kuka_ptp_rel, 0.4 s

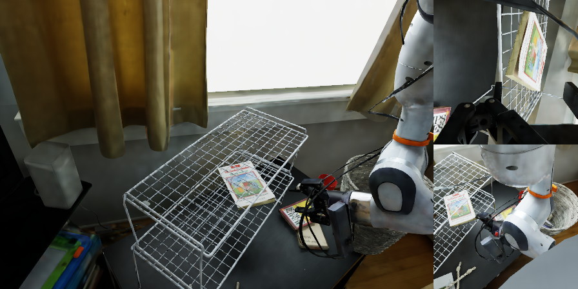R joints -8 39 -11 -147 132 110 -91, 446 -7 257, 74 46 -48, 41 25 88, 70. Camera 11 445 870, 74 -31 -60, -34 -94 7

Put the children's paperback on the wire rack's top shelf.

PTP_REL {A1 0.20, A2 3.97, A3 1.11, A4 3.69, A5 1.54, A6 -0.08, A7 -0.17}
GRIP(70.5)
